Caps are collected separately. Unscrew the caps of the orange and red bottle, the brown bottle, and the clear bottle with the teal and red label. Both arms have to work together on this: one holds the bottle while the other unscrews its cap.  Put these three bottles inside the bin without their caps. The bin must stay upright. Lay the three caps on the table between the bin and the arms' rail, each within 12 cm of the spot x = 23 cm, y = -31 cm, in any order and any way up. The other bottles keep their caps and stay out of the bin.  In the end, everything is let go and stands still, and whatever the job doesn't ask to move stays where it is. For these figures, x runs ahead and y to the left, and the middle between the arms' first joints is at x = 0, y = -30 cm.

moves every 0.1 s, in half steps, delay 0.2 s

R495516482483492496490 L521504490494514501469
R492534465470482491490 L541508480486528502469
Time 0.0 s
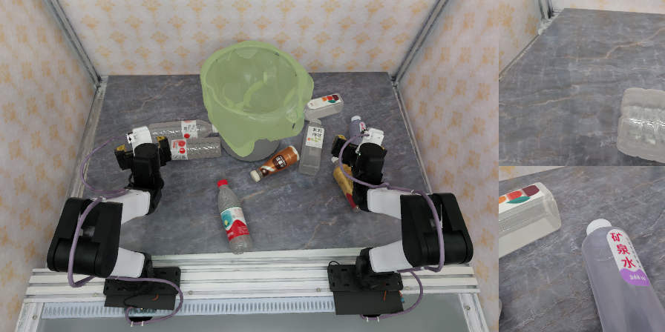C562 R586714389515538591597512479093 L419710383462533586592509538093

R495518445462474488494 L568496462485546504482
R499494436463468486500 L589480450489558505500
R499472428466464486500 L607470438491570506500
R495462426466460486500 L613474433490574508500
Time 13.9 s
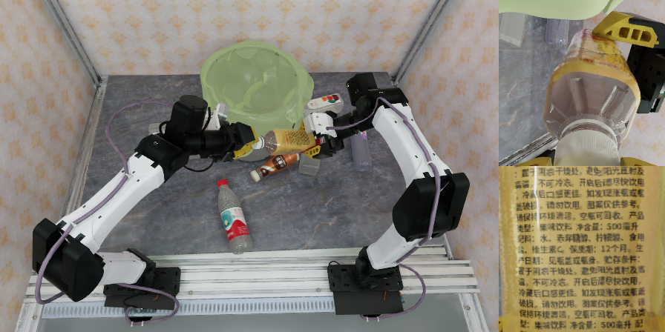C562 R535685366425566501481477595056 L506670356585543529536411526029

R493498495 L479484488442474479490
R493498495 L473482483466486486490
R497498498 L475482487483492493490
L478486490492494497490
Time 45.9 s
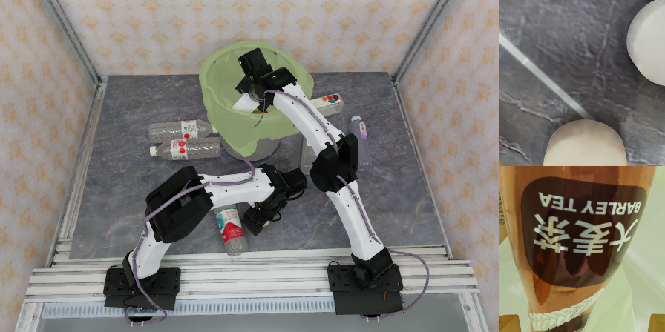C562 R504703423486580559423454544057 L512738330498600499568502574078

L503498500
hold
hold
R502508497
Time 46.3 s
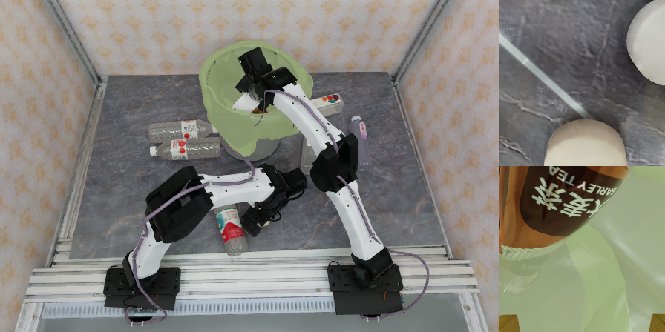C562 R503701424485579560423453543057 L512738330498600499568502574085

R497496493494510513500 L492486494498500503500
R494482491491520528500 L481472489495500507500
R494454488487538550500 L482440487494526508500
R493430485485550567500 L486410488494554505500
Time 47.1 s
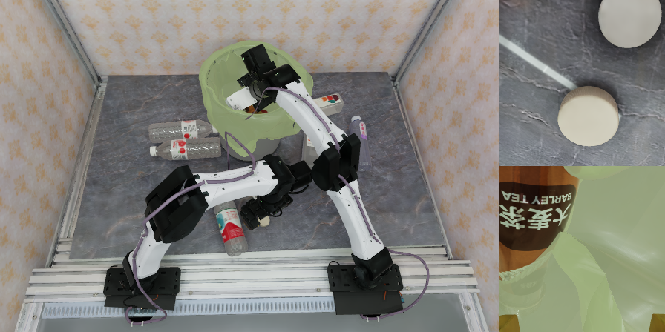C562 R502698422477580556455440566057 L512726330494600498588506547085

R502372465488552570500 L460430470497674508500
R502388465485550567500 L459436471500678510500
R506390460481548565500 L459438479502678511500
R511386456481546565500 L457440482502678511500
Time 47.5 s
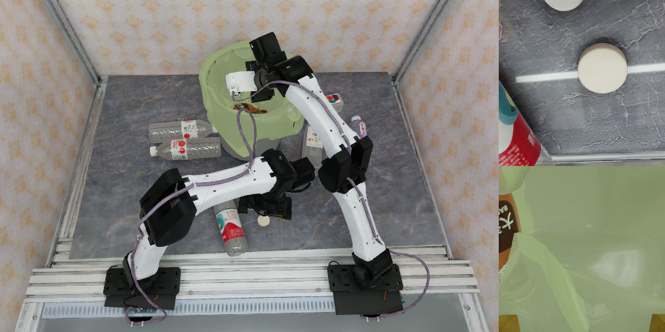C562 R503685420469575559492437577057 L509718327490600498595508469085

R518384447479542561500 L454444482502678514500
R524386438474540558500 L449450482503678517500
R530400429471536553500 L446456479503678519500
R532414422466534549500 L447458478502678521500
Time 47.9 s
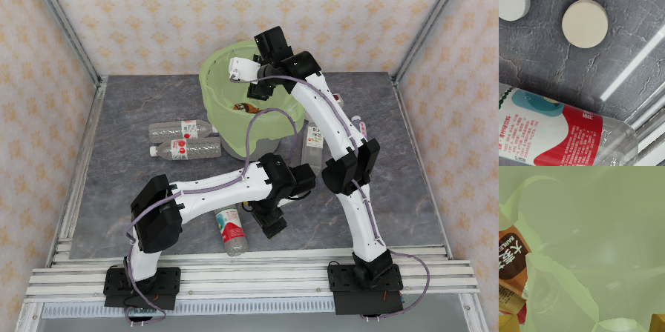C562 R504676415464574557523449582057 L506711323488599505539510408085

R536428413461532546500 L450458480501678520500
R537434411457530543500 L452458481501678520500
R537444411455528540500 L453460480502672521500
R537450416456526538500 L454462478502664521500
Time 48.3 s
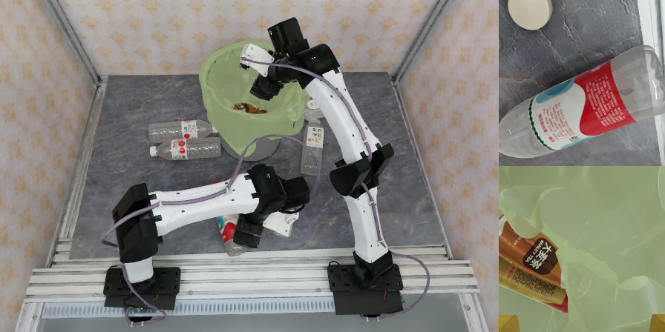C562 R508668406458576550545470584057 L501706317488598513456507410085

R532446430468522531500 L462468481504628515500
R528438442482516526500 L468474487505594511500
R518442454492510519500 L476484496505558506500
R510454465498506513500 L483492500505534506500
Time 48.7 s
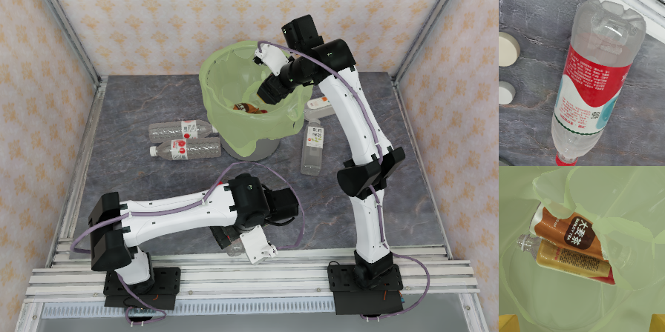C562 R514666399455579540558492581057 L496701313493598519410502457085

R504464473500504510500 L486496502505518503500
R503466478501502508500 L486496502506512502500
R504462481503500509500 L487496501504508501500
R502460480504500508500 L487496501504506501500
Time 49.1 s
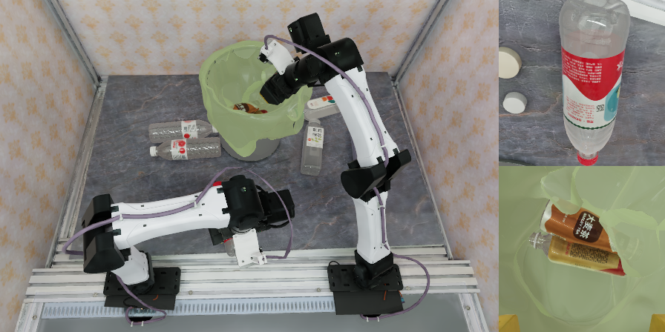C562 R514665397454580539560495580057 L495700312494598520405500468085

R503462482504500508500 L492494501
R504468488505500506500 L494494501
R500482493 L497498500
R498496499
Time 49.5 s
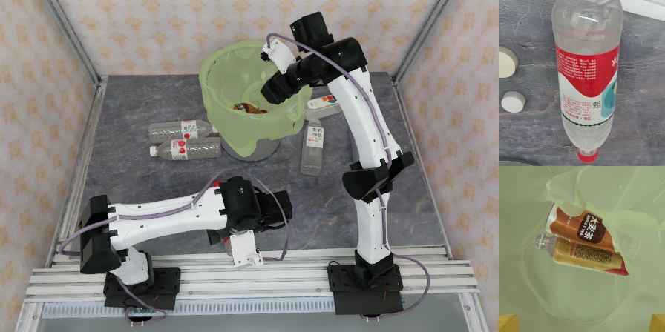C562 R515661394451578540560496580057 L494700312494598521404500471085

R498510506
R495514511
R495512511
R495506511
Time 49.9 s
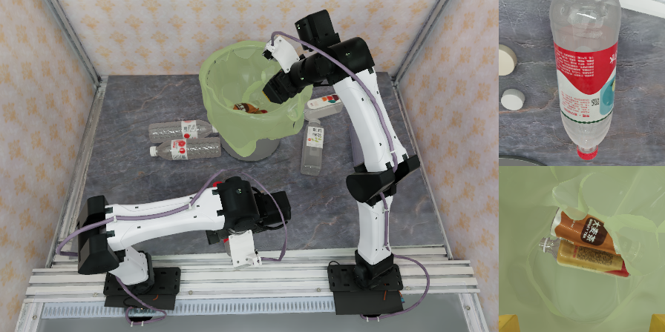C562 R515659393451577540560497580057 L493700312494597522404500471085

R495506511
R496506509
R497508508
R498506506
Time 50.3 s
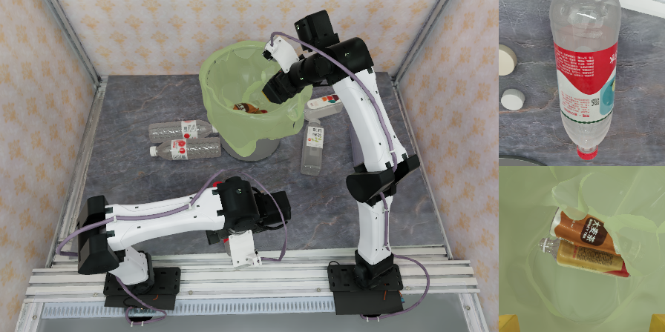C562 R515659394451577541560496580057 L493700312494597522404500471085

R499508504
R499506504
R500506503
R500506503
R500504503
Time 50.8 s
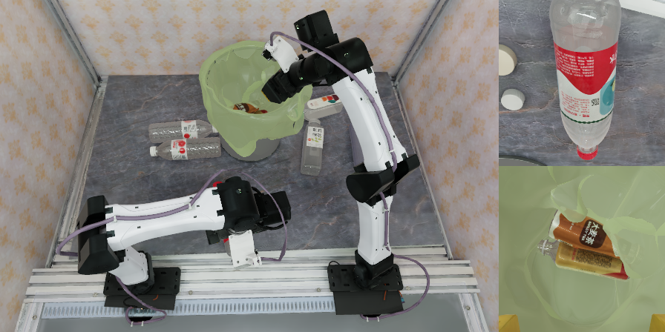C562 R515659394451577541560496580057 L493700312494597522404500471085

hold
hold
hold
hold
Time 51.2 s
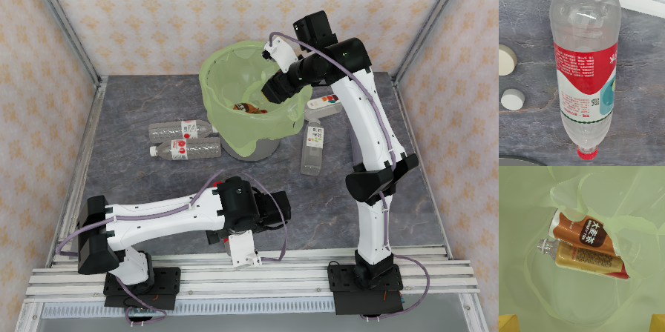C562 R515660394451577541560497580057 L493700312494597522404500471085

R501496498
R501496498
R482478477484514523505 L517518504499502492500
R462460456471528545505 L532538510496504485500
R438444410449536567500 L536578518495502482500
R426428368436538577500 L542604524493502478500
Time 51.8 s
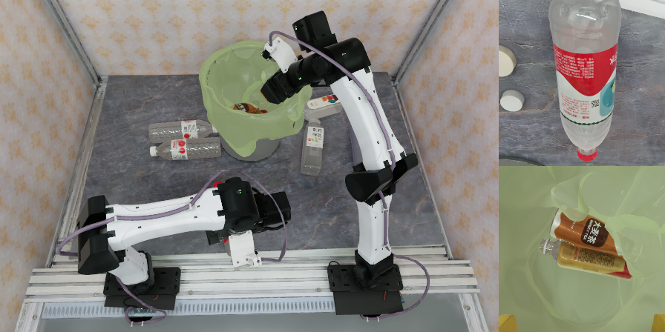C562 R513661394449576539565504576061 L494703312493597522404500472085

R428414355445530572500 L524618522493500485500
R440416363456522562500 L516618516492500490500
R457434397465516551500 L519602508496502492500
R466458423467514540500 L521590505495502494500
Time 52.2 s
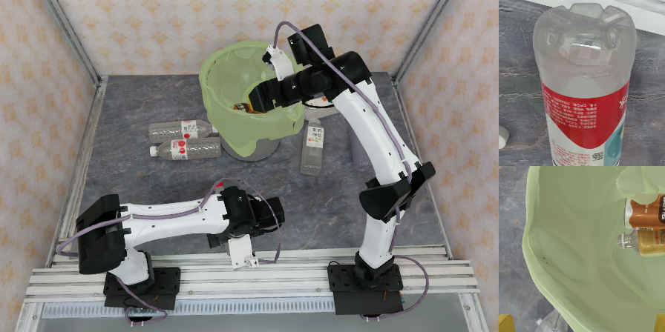C562 R504656375433569528569544557061 L492720314494598519404500470085

R473472444475508529500 L519568504496502495500
R478478451483504520500 L513552502495502497500
R486474461491500516500 L510534502
R494470467498500513500 L512522501
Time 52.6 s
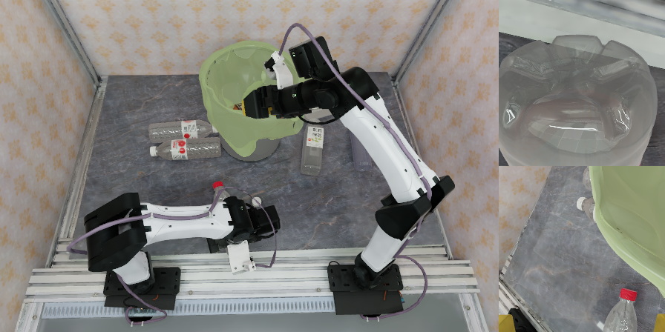C562 R501654368427564523566560545061 L492732314494598518404499471085

R497468473502498511500 L512514501
R498472474503498509500 L509512501
R498474474503496507500 L506512499
R500476476503496507500 L506512499
